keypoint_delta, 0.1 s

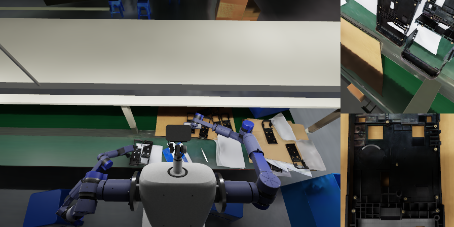R 194 1359 695, 4 91 42, 100 0 -9, 81. L -293 1254 444, 51 73 46, -79 61 -7, 80. Camera 1398, 0 85 52, 100 0 0

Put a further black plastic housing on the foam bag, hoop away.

R499506504496500501505500500 L500500500503497500496503500
